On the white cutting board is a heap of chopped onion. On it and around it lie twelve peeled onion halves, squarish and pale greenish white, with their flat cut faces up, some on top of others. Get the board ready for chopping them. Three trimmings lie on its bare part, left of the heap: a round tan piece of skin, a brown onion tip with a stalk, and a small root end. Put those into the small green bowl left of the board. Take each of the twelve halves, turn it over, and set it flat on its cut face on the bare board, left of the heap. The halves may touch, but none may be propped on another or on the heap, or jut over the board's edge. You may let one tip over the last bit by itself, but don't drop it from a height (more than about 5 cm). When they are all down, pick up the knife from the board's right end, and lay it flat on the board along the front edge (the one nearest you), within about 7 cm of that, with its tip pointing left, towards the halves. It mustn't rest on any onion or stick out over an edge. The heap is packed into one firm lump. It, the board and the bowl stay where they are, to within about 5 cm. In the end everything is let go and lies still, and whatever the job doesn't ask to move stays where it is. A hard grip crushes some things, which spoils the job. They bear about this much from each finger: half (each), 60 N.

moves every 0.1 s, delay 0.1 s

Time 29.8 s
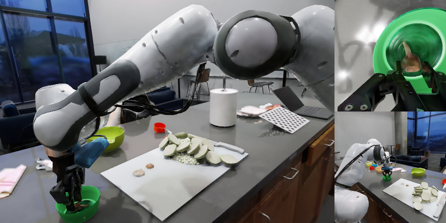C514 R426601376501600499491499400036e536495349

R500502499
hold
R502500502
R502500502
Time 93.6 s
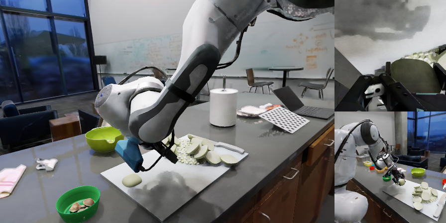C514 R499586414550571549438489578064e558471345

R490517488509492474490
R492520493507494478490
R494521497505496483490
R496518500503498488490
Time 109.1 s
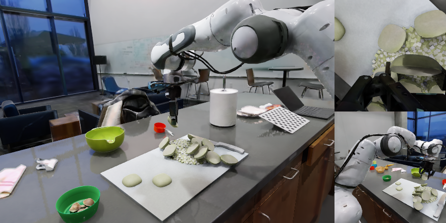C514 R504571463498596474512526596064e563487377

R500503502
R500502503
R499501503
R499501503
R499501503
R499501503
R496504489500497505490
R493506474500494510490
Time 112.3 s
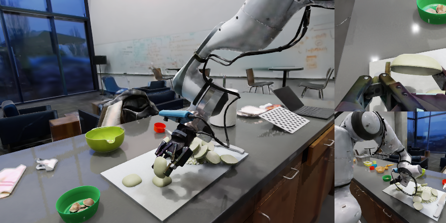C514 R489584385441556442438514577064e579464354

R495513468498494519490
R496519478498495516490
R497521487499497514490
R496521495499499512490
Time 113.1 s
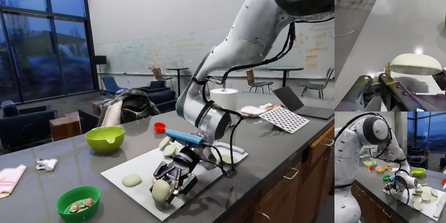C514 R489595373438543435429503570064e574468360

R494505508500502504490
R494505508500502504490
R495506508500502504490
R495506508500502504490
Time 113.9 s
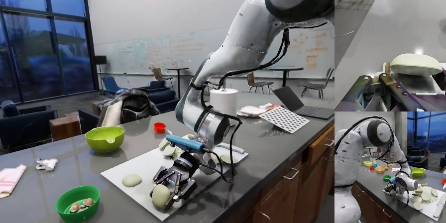C514 R488598373437542434428503570064e572471363

R496502508500502503512
R496502508500502503512
R496502508500502503505
R497501507500502503500
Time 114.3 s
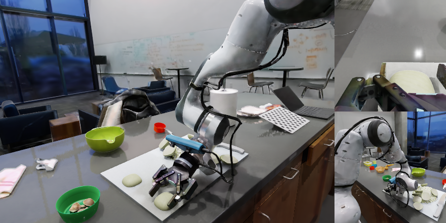C514 R488598374437542435429502570076e571471363

R498501505
R499500502
hold
hold
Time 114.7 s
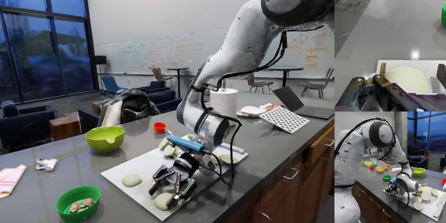C514 R487599375435540436430500571076e571472364

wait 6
R503480509501503496500
R505460518502505492500
R507456532503508488505
R510459541504509484505
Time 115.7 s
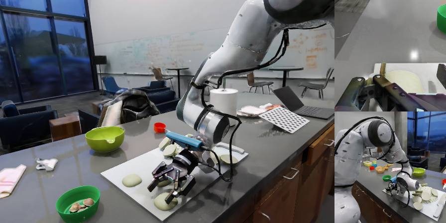C514 R486593379434542438432502574078e574469362

R512469545505510482500
R511482532503507485500
R510491533503507485500
R510497536502508484500
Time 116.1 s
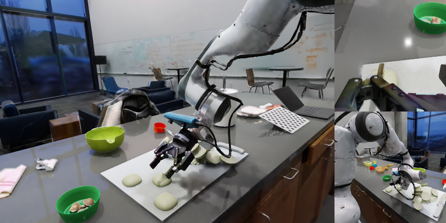C514 R488584391434552445439506579081e579465357

R510499544503509482500
R508498536502507486500
R507498539503507486500
R507499542503508485500
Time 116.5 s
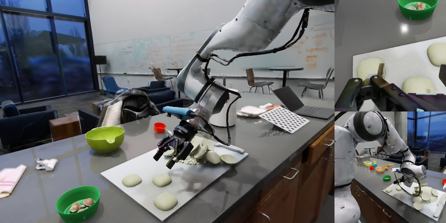C514 R489582402437561452447511584081e580464356

R507500548503509483500
R505501539503507485500
R504503541503508485500
R504506544503508484500
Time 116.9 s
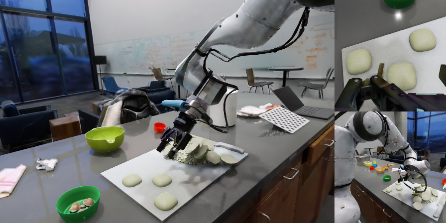C514 R491580413441569458455515588081e579465357

R505507549503510483500
R503507541502508486500
R503507543502508486500
R504507546503508485500
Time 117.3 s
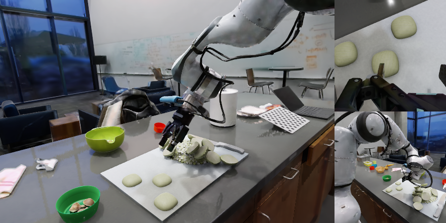C514 R492580424446576464464518592081e578466359

R504506552504509483500
R502506543503508486500
R502505545503508485500
R503506547503509485500
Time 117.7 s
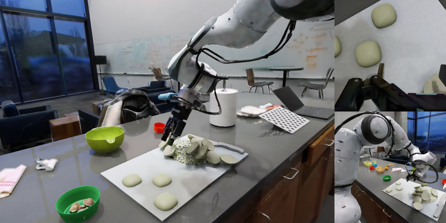C514 R493580436454583470473519594081e575469363

R504505553504510483500
R502505543503508486500
R502505544503508486500
R503504545502508485500
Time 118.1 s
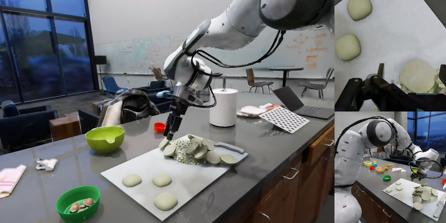C514 R494580448461589477483518597081e571473367

R504503548502509484500
R503502542502507486500
R502503538502506487500
R502503534502506488500
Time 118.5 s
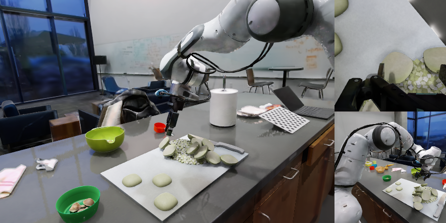C514 R496580460470593481492517598081e567478371

R502502531502505488500
R502502527502505489500
R502502524501504490500
R502502520501504492500
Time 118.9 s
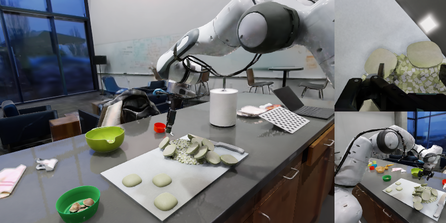C514 R496580467475596484498516599081e565483374

R502502518501503492500
R502502516501503493500
R502501515501503493500
R502501515502503493500
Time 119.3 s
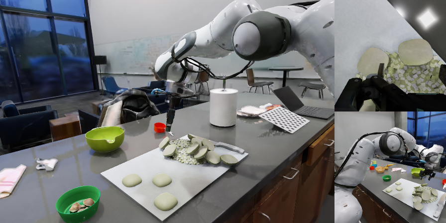C514 R496580470478596485501516599081e563486376

R503501513502502493500
R502501509501501494500
R502501506501501495500
R502502505501501495500
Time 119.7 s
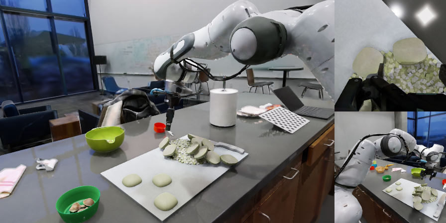C514 R496580472480597486502515599081e562487377

R503502504501501496500
R503502504501501496500
R501501503500501496500
R500501502
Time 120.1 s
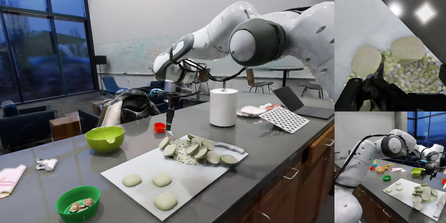C514 R497580473482597486503515599081e562488378

hold
hold
hold
hold
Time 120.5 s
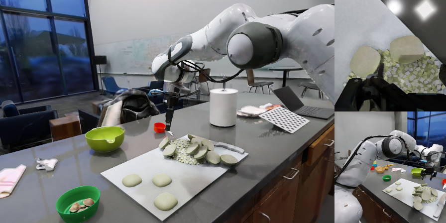C514 R496581474484598486504515599081e561490378

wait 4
R488505499499500508500
R476512499498500515500
R470520499497500520500
R470528500498500522500
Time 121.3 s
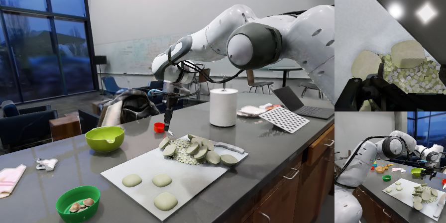C514 R492582473477596484504517598081e561491379

R481533499499500518500
R491534497500500513500
R497532495501500509500
R499529494501499506500
